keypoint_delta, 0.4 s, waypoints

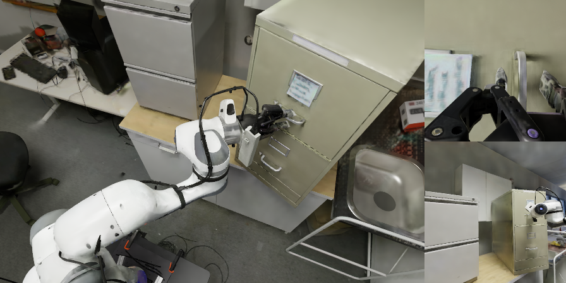R 236 567 469, 96 8 28, -6 100 -7, 38. Camera 1103, 0 83 56, 100 0 0

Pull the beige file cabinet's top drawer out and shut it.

R499500499497538496502462501
